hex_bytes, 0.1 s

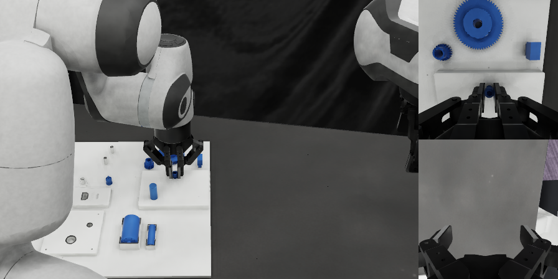R 314 593 647, 2 100 2, -11 2 -99, 85. L -76 864 870, 0 100 -1, 100 0 1, 11. Camera 908, 0 67 75, 100 0 0

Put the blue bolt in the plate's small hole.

8008008008008008000037FE8007CE800800800FFF
